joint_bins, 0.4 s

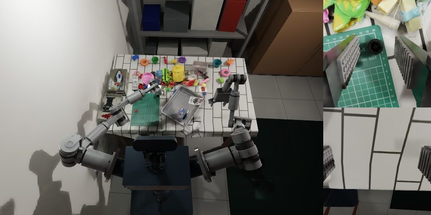R joints -61 80 119 -106 20 140 -3, 450 -417 127, -1 0 -100, 2 -100 0, 81. L joints 12 110 -49 -35 -35 77 -44, 608 20 53, 32 -9 -94, -26 -97 0, 37. Camera -200 -37 1321, 47 2 -88, 0 -100 -2

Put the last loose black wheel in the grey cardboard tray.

128 128 128 128 128 128 128 255 130 128 143 136 117 115 127 123
